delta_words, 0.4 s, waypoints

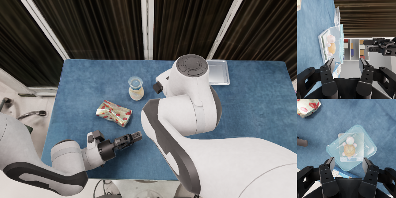R 90 682 230, -1 100 0, 82 0 57, 56. L -51 767 157, 91 2 41, 2 -100 0, 50. Camera 864, -1 92 39, 100 1 0

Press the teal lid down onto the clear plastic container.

R right 3 up 8 near 4 tipaway 0 open 28 L down 1 tipaway 0 open 1
